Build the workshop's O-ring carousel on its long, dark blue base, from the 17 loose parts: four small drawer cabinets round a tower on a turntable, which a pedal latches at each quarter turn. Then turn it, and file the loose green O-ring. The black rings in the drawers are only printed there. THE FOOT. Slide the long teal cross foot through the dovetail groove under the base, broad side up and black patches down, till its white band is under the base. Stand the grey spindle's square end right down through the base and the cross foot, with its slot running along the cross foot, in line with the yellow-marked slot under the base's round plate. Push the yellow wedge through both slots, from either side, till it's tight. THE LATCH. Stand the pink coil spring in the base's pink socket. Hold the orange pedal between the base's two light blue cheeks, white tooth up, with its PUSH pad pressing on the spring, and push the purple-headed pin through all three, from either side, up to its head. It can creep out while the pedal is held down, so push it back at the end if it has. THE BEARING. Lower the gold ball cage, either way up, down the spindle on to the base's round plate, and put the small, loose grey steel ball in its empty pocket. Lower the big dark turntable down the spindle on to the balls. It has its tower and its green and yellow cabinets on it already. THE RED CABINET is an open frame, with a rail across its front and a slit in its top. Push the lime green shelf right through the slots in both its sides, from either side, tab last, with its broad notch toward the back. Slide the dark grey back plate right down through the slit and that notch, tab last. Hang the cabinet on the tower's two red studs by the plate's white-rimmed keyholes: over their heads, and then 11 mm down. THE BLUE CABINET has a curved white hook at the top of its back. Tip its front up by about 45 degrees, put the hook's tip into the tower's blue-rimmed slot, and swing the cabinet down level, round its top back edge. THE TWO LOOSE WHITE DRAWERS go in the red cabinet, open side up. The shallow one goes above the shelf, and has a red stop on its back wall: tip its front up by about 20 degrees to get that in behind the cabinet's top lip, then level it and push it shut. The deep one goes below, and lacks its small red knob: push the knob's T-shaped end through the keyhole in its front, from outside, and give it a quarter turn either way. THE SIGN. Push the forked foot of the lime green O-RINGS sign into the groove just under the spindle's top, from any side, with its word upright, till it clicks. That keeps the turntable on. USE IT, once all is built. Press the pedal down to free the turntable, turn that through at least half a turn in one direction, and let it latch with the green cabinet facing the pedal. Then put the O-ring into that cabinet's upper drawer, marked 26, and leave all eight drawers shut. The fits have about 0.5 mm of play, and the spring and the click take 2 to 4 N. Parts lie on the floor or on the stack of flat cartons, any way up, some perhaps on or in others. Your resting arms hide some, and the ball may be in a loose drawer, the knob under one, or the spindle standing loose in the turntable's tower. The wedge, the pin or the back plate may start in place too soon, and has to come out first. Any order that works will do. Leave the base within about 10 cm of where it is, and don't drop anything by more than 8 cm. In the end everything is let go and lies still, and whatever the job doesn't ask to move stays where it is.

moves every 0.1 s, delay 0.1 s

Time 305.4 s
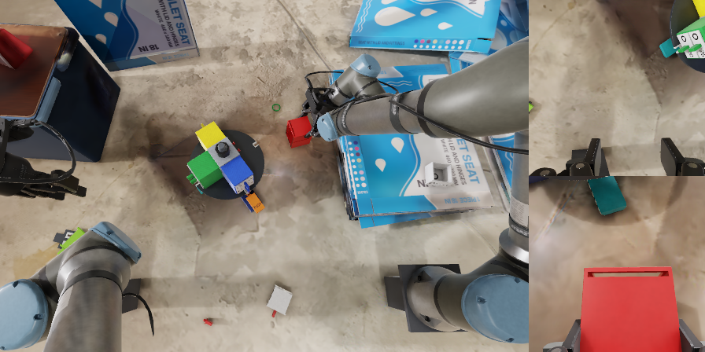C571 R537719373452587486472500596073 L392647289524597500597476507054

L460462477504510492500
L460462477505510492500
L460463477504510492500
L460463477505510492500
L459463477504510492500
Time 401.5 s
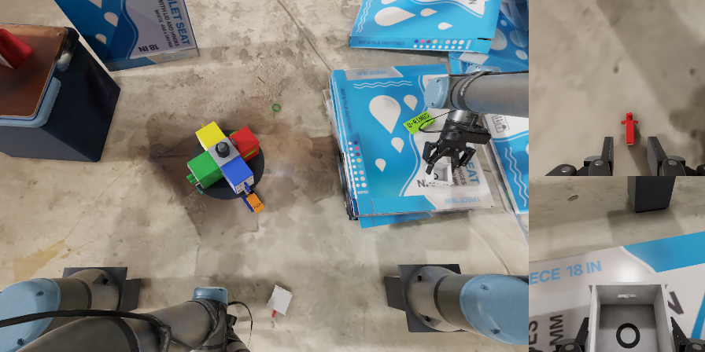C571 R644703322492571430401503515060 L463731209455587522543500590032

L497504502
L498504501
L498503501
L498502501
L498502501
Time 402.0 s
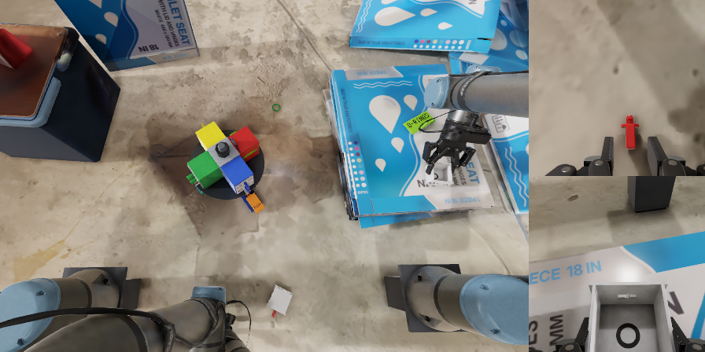C571 R644703322492571430401503515060 L462732209455587522543500590032

L498503501
L499503501
L499503501
L498502501
L498502501
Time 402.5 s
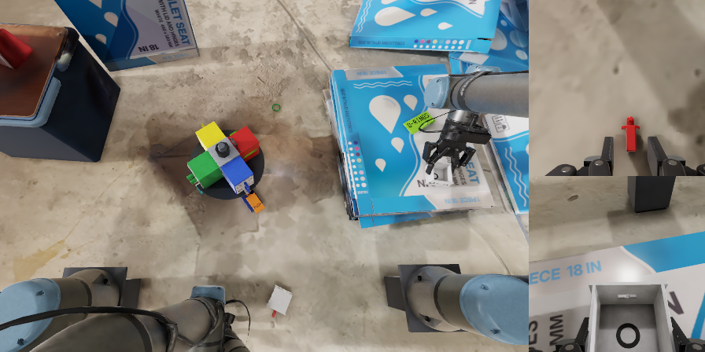C571 R644703322492571430401503515060 L462733209455587522543500590032

L498502502
L499503502
L498503501
L498502501
L498502501
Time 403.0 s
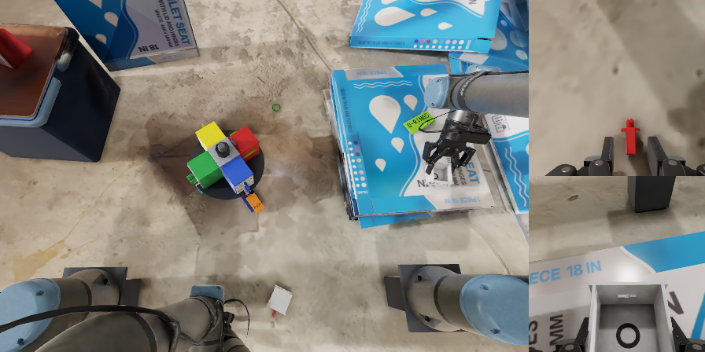C571 R644703322492571430401503515060 L461734210455587522543500590032

hold
hold
hold
hold
L500499500500500500468
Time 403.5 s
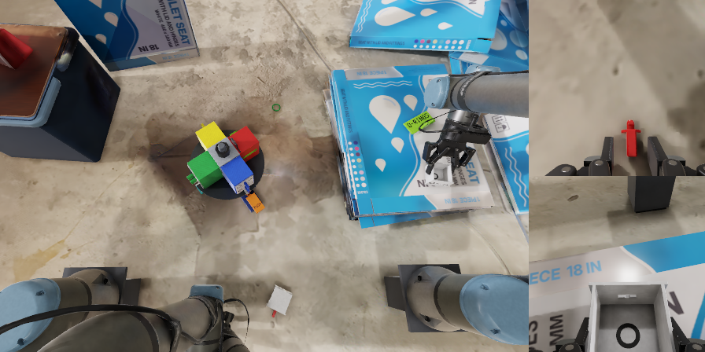C571 R644703322492571430401503515060 L461735210455586522543500590032

L500499500500500500468
L500499500500500500470
L500500500500500500485
L500500500500500500492
L500500500500500500492
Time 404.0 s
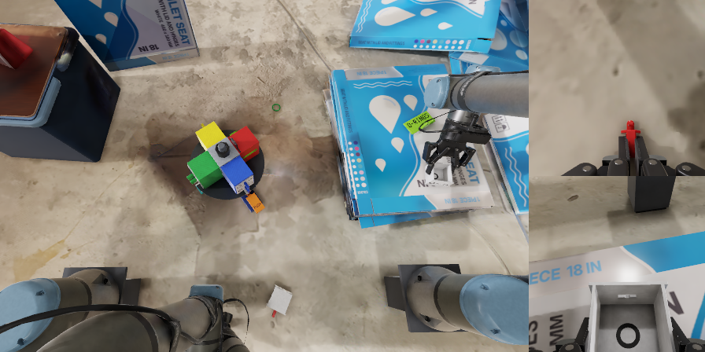C571 R644703322492571430401503515060 L460735210455586522543500590008

L501479500500500500492
L501459500
L501465500
L500486500
hold
hold
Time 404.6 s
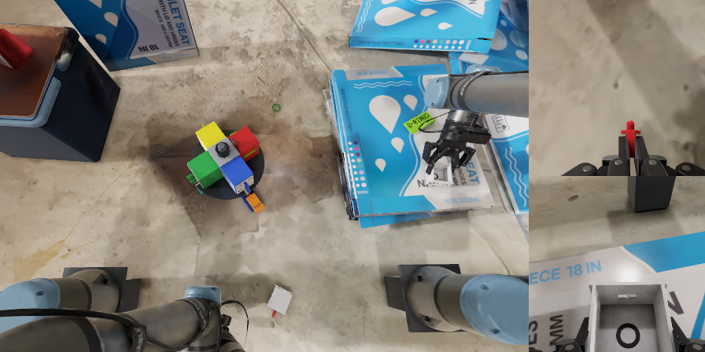C571 R644703322492571430401503515060 L461724210455586522543500591008

hold
L503500501500498500492
L514499506500490500492
L530498514500479500492
L545495525500468501492
L556491537500460501492
L564485552501452502492
L568479568501446504492
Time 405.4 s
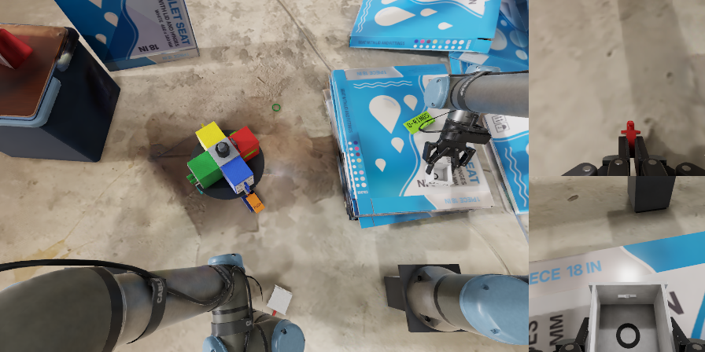C571 R644703322492571430401503515060 L478722221449586501501500600008

L567471586501441506492
L560464602500438507492
L549457615499437508492
L535452624498437510492
L520448628497439511492
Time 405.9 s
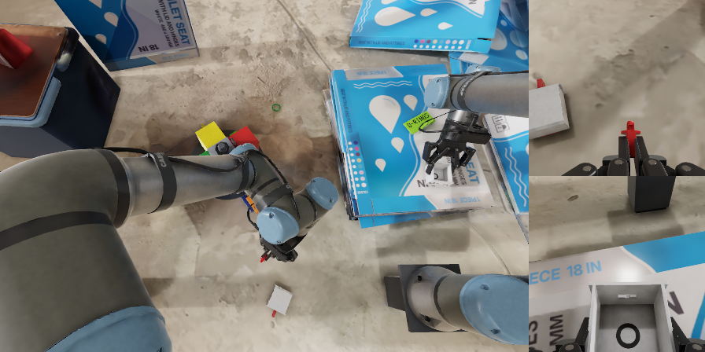C571 R644703322492571430401503515060 L505706265462581455419494558008

L505447626495443511492
L492448618494448510492
L483452605493455509492
L478459586494463508492
L480469564495472506492
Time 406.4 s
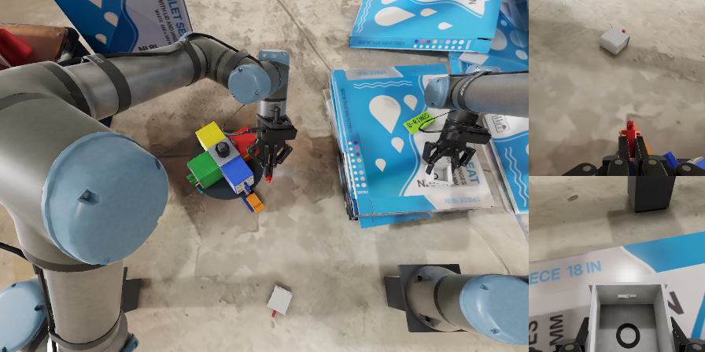C571 R644703322492571430401503515060 L503681322503572430406479474008

L486481539497483504492
L494492517498492501492
L499498504
hold
hold
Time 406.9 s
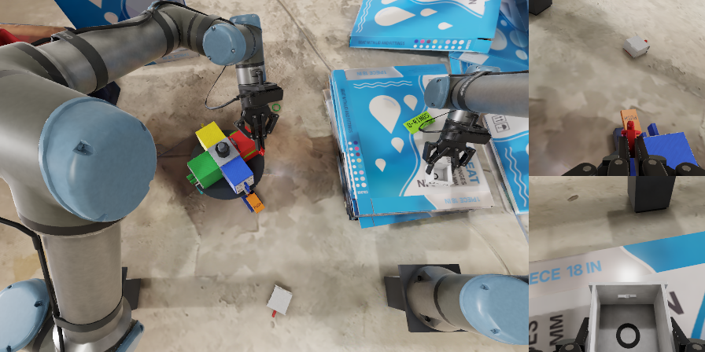C571 R644703322492571430401503515060 L499676332511570429411475461008

hold
L494502516499494502492
L475507556495477505492
L446513603489457509492
L419517630484445510492
L442512585489463506492
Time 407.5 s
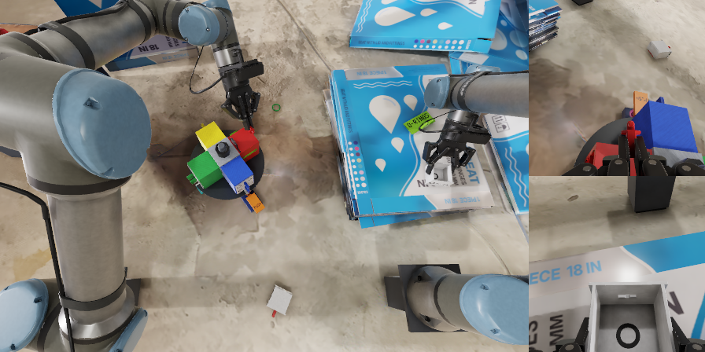C571 R644703322492571430401503515060 L487679356531565431432465436008

L442511570490468504492
L455508548492477503492
L461506541493482503492
L490502509498496501492
hold
